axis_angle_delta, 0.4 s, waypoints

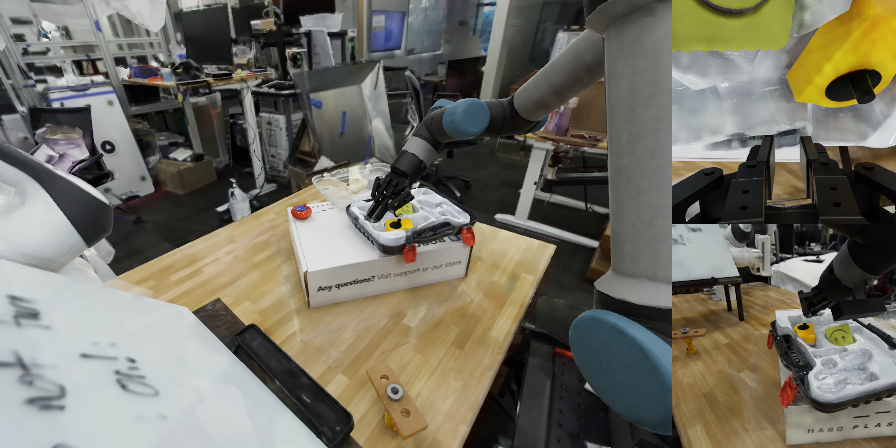R 563 -179 185, 31 64 -70, -87 48 5, 17. Camera 265 450 559, 48 -72 -50, -85 -53 -4

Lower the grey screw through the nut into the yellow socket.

position: 0.2 -0.1 -0.2; rotation: -0.21 -0.98 -0.04 0.1; gripper: 1.7
